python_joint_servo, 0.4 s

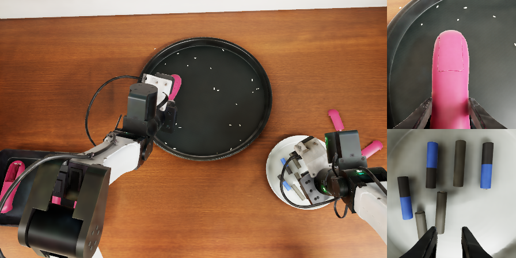R joints 5 78 34 -30 -6 -22, 249 -208 46, 27 13 -95, 48 -87 2, 22. L joints -13 106 49 16 1 1, 444 136 66, 71 -21 -67, -26 -96 2, 31. Camera 29 37 925, 37 3 -93, 0 -100 -3
right.servo_j([0.086, 1.357, 0.586, -0.523, -0.104, -0.393])
right.gripper.move(0.022)
left.servo_j([-0.223, 1.856, 0.855, 0.275, 0.020, 0.023])
left.gripper.move(0.031)

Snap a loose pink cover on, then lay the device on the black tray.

right.servo_j([0.086, 1.347, 0.585, -0.526, -0.103, -0.390])
right.gripper.move(0.023)
left.servo_j([-0.186, 1.975, 0.888, 0.398, 0.027, 0.052])
left.gripper.move(0.018)
